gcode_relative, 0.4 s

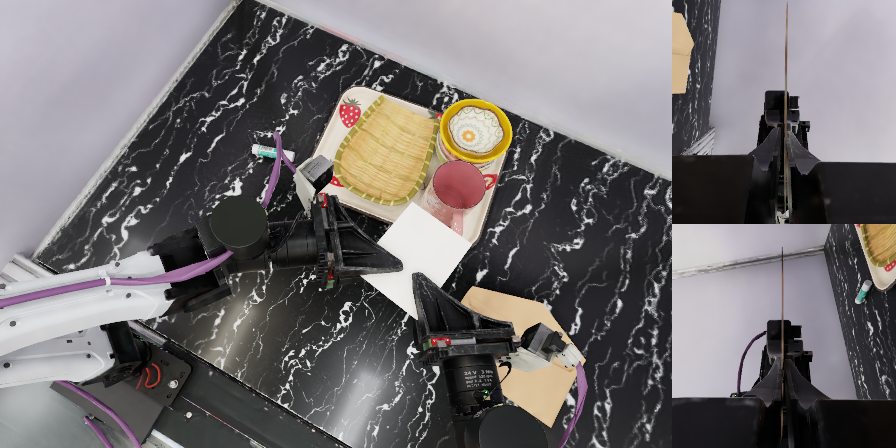R 280 -48 255, 84 53 -14, -17 1 -99, 1. L 286 0 253, 58 -80 -11, 19 0 98, 4. Camera 148 1 766, 28 15 -95, 47 -88 0

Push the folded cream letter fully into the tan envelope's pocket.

T1 G91 G1 X0.8 Y-0.5 Z2.4 A0.5 B-0.2 C-0.4 S0.0
T2 G91 G1 X-6.4 Y9.1 Z0.8 A0.0 B0.0 C0.0 S25.1
